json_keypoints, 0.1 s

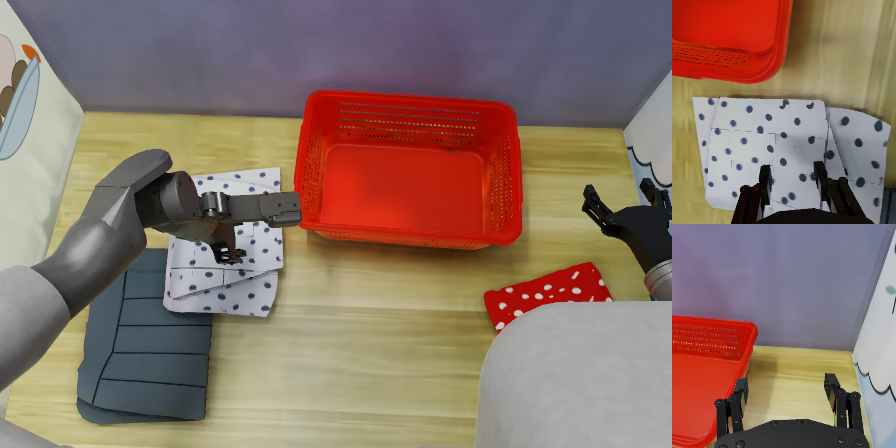R 462 -231 218, 95 14 -27, 14 -99 -2, 72. L 447 295 100, 27 -22 -94, -96 -14 -24, 41. Camera 28 147 980, 45 0 -89, 0 -100 0
{"right": {"points": [347.7, -248.0, 250.0, 455.4, -185.2, 218.9, 468.6, -276.6, 217.1]}, "left": {"points": [414.8, 321.1, 212.4, 417.7, 290.6, 92.4, 476.4, 299.3, 107.2]}}

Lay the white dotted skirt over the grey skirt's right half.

{"left": {"points": [389.9, 317.5, 204.2, 391.0, 288.0, 83.9, 450.0, 297.1, 97.9]}}
